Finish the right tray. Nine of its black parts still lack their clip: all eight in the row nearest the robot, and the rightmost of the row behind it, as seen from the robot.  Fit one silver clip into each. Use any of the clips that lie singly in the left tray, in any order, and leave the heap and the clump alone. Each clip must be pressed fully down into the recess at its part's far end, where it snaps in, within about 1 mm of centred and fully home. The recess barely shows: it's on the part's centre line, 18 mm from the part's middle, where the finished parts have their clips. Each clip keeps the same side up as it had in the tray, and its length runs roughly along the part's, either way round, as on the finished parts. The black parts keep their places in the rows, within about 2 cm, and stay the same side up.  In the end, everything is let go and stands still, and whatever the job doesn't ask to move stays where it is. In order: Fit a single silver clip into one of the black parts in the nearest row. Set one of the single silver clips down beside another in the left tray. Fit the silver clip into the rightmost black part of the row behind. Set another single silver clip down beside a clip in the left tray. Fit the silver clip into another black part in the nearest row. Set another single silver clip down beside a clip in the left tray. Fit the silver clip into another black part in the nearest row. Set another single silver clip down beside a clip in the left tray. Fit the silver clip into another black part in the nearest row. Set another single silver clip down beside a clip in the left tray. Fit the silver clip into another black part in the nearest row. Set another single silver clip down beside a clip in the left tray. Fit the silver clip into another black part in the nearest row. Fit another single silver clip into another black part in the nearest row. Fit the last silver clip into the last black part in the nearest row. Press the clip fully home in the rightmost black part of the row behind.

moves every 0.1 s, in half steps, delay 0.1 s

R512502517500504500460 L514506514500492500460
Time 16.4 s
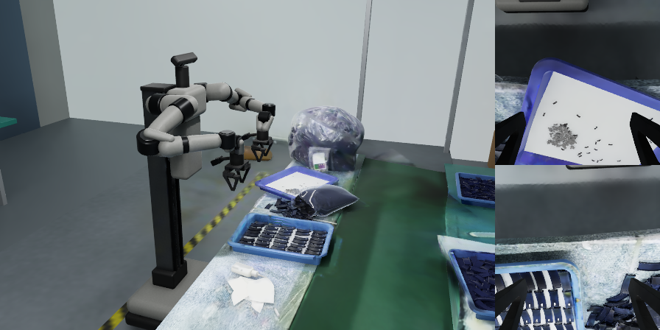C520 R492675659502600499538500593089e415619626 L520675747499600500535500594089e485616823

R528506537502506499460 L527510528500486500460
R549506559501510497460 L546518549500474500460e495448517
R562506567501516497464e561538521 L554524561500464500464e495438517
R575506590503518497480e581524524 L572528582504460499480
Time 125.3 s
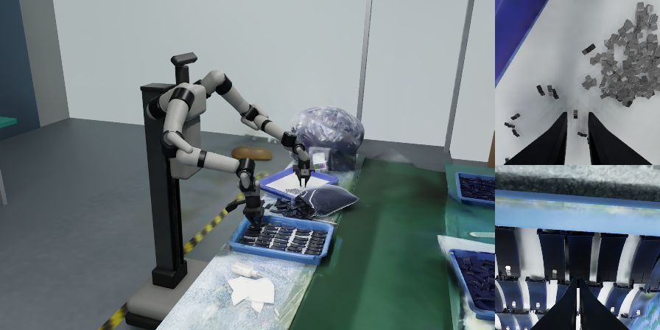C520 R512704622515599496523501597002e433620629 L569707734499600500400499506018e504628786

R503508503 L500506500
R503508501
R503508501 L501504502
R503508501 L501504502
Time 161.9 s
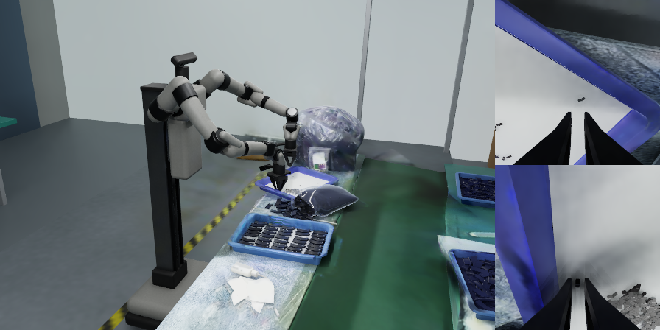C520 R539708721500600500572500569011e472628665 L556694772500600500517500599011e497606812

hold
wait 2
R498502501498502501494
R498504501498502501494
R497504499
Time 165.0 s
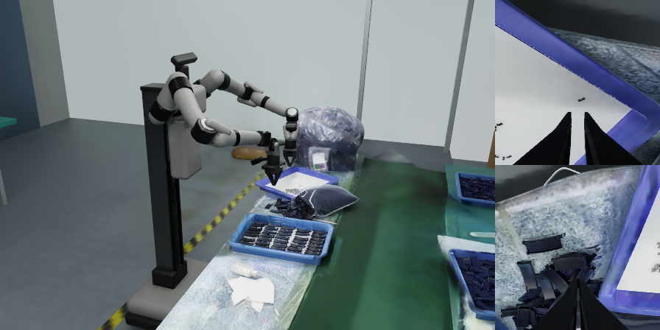C520 R531689694504600497556500583002e460611643 L556694772500600500517500599011e497606812

R472500382498482494500
R472500382498482494500
R472498381498484494500
R468500377496484495500
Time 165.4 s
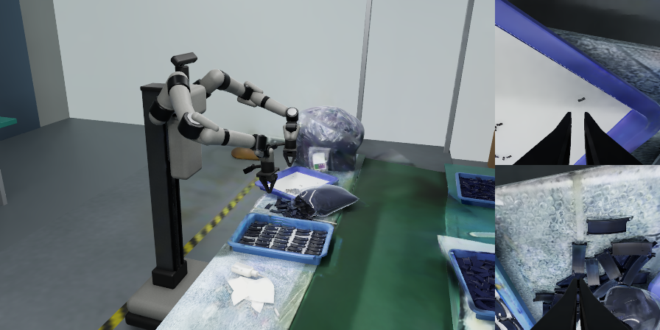C520 R524689669509600497543499590002e449603634 L556694772500600500517500599011e497606812

R468504377497484497500
R468508382497482497500e458498479
R471524396497482497500e464516483
R463550416500484500500
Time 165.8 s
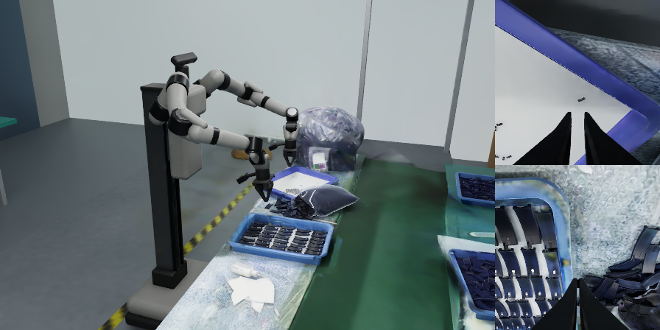C520 R521688647514599495532500595002e442600631 L556694772500600500517500599011e497606812

R463570452501486504500
R475568473503488501500
R488548491502490499500
R491538503503494501500
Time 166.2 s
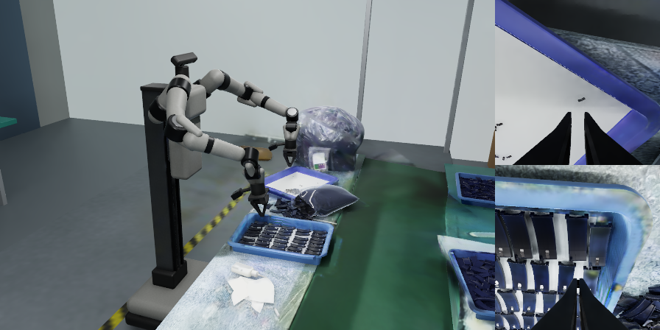C520 R516699636516599494523502597002e439606630 L556694772500600500517500599011e497606812

R495522510
R496512506
R497506503
R497506503
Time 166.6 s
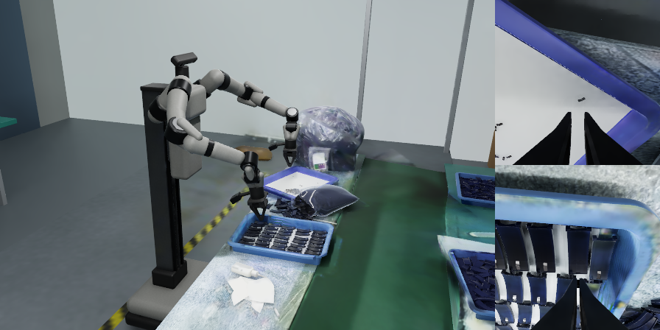C520 R516701636516599495522501598002e439607630 L556694772500600500517500599011e497606812

R497506503
R497506503
R499504503
hold
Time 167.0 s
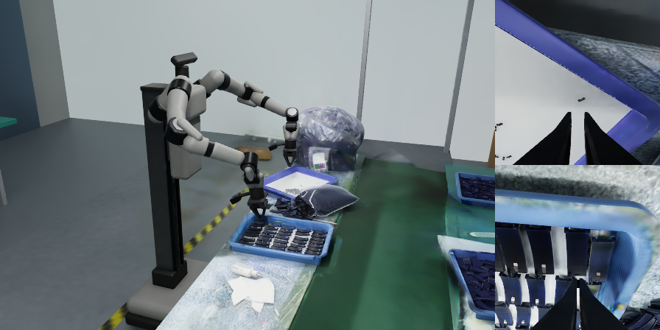C520 R516702637515599496522501598002e440608630 L556694772500600500517500599011e497606812

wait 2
R500506500
R501512497
R502514499
R503512501
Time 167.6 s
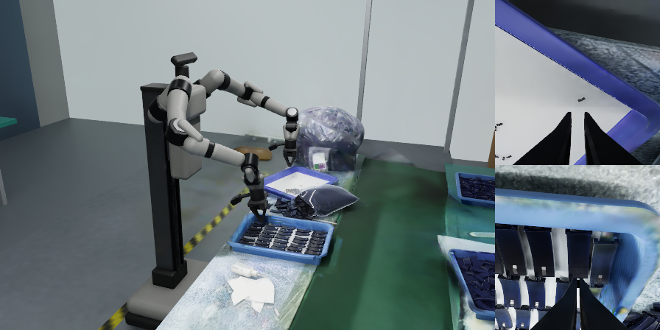C520 R516704636515599496522501598002e440609630 L556694772500600500517500599011e497606812

R503510503
R503510501
R503508501
R502506499
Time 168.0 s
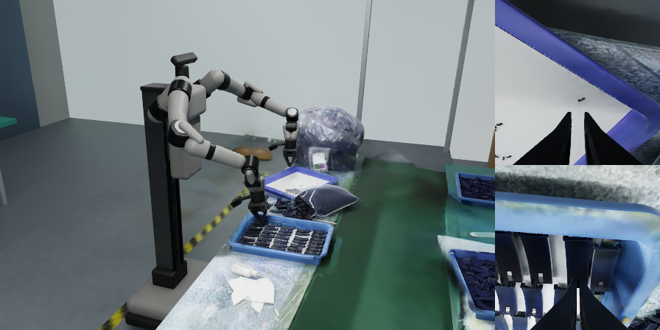C520 R517706636515599496521501598002e441610631 L556694772500600500517500599011e497606812

R504506499
R502508499
R501508502
R501506502
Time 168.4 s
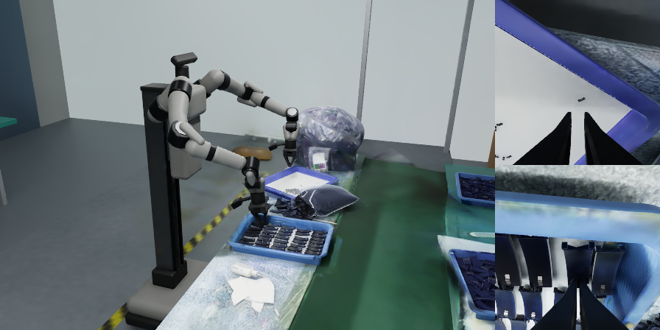C520 R517707636515599496521501598002e441611631 L556694772500600500517500599011e497606812

R503504501
hold
hold
hold
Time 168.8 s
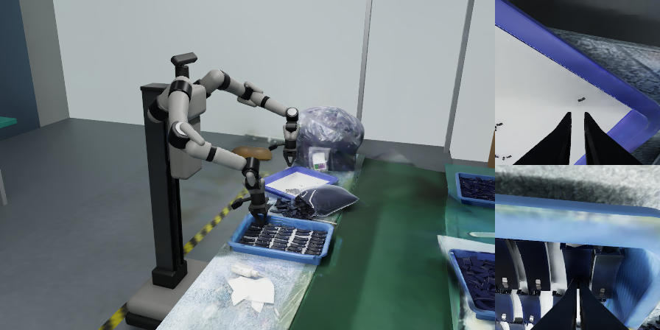C520 R517707636515599496521501598002e441611631 L556694772500600500517500599011e497606812

hold
R498490501
R496480501
R496472499
R494466496
R497476492
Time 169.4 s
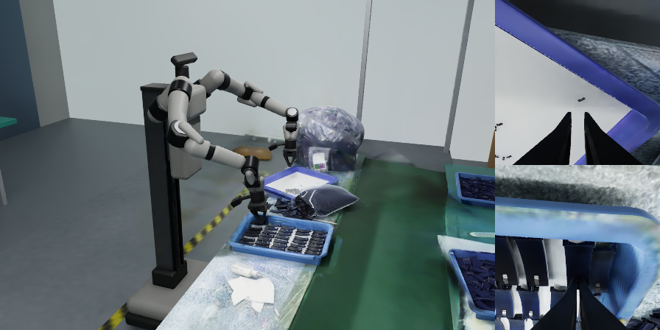C520 R516704637515599498522499598002e440610631 L556694772500600500517500599011e497606812

R497488492
R498496494
R496496495
R499496496
R499496496
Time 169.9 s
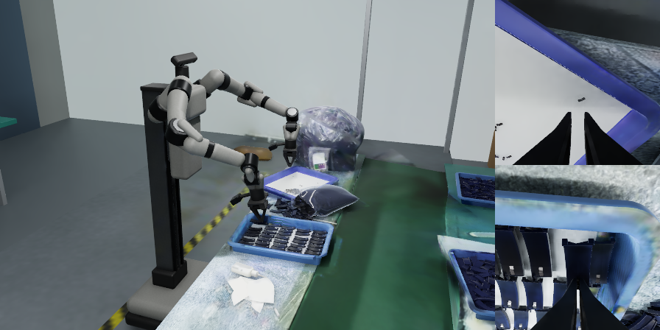C520 R516703637516599497522499598002e440609630 L556694772500600500517500599011e497606812

R499496498
hold
hold
hold
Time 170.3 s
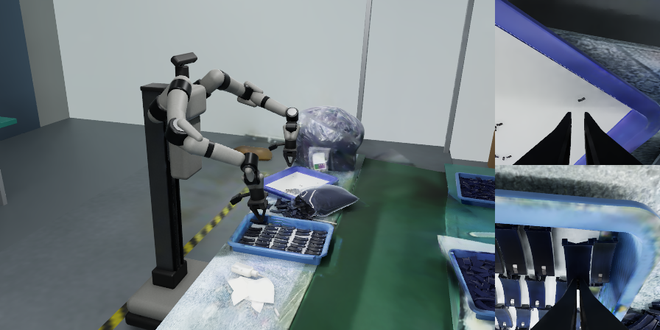C520 R516702637515599496522500598002e440608630 L556694772500600500517500599011e497606812

hold
R500504500
R501510497
R501514497
R503516501
R501518504
R504518505
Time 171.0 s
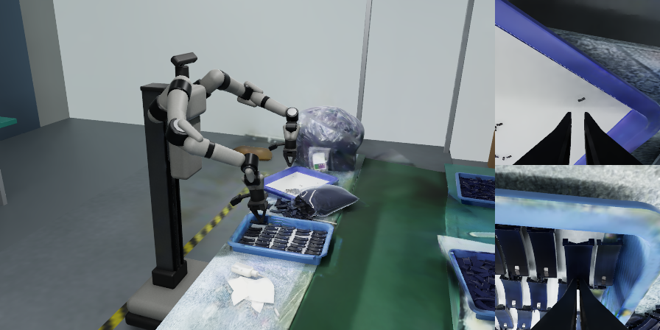C520 R516704636515599495521502598002e440609630 L556694772500600500517500599011e497606812

R505516502
R506512504
R503510503
R503510503
